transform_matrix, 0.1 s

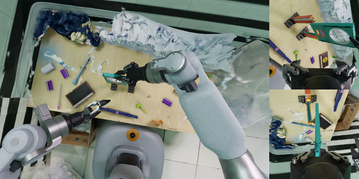R 553 117 409, -7 76 -65, -99 0 10, 14. L 417 145 375, 38 -53 -76, 60 -48 64, 102. Camera 473 15 987, 6 2 -100, 15 -99 -1
right matrix: -0.077 -0.995 -0.068 0.553 -0.655 -0.001 0.756 0.117 -0.752 0.102 -0.651 0.409; gripper: 0.014
left matrix: 0.701 0.604 0.380 0.417 0.699 -0.476 -0.534 0.145 -0.142 0.640 -0.756 0.375; gripper: 0.102

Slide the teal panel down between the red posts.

right matrix: 0.010 -1.000 0.001 0.566 -0.707 -0.006 0.708 0.119 -0.708 -0.007 -0.707 0.419; gripper: 0.000
left matrix: 0.701 0.604 0.380 0.417 0.699 -0.475 -0.534 0.145 -0.142 0.639 -0.756 0.375
